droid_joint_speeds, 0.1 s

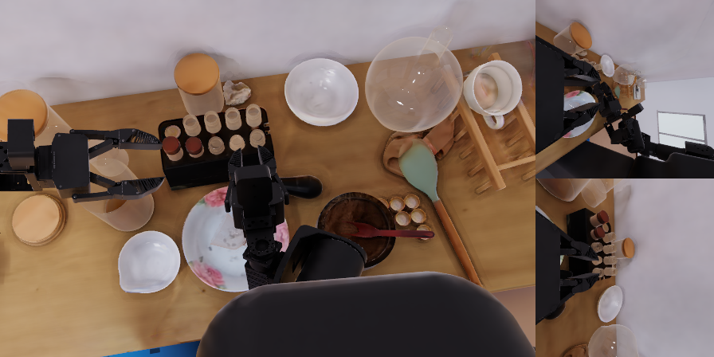R joints 2 -8 49 -110 -24 27 -55, 412 22 132, 89 0 -46, 0 -100 0, 29. L joints -10 60 -26 -98 38 -8 -66, 378 163 247, 1 -95 -31, -100 1 -6, 49. Camera 124 32 916, 30 -4 -95, -14 -99 0

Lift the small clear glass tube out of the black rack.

[-0.28, -0.06, 0.26, 0.25, -0.32, -0.25, -0.25, 0.70, 0.08, -0.07, 0.13, 0.15, 0.28, -0.04, -0.02, 0.49]
